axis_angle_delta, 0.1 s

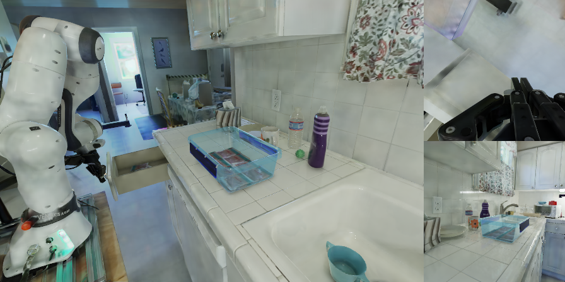R 131 383 -107, 14 -10 -98, -51 84 -16, 6. Camera 156 -695 438, 47 79 -38, 84 -53 -7

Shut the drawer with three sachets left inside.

position: 2.3 -0.3 0.2; rotation: 0.06 0.37 0.93 0.5; gripper: 0.6
